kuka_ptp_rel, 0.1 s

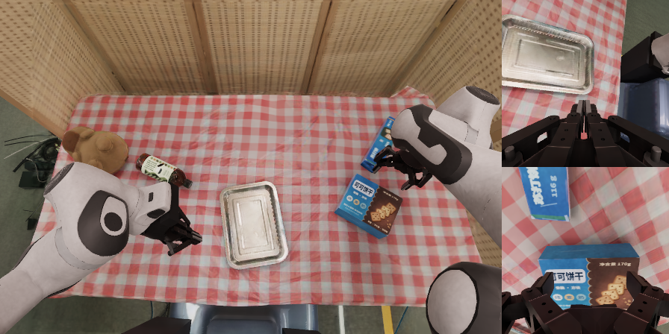R joints -23 32 4 -101 2 116 -35, 560 -436 108, -24 15 -96, -51 -86 0, 85. L joints -12 -15 7 -157 -43 125 49, 334 107 187, -17 -57 -81, -90 -24 36, 2. Camera 267 -36 884, 36 2 -93, 8 -100 0

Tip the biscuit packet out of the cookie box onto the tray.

R: PTP_REL {A1 -0.09, A2 0.51, A3 -0.07, A4 0.73, A5 -0.01, A6 -0.29, A7 -0.11}
L: PTP_REL {A1 -0.21, A2 0.15, A3 -0.09, A4 0.05, A5 -0.52, A6 0.14, A7 0.30}
L: GRIP(0.2)
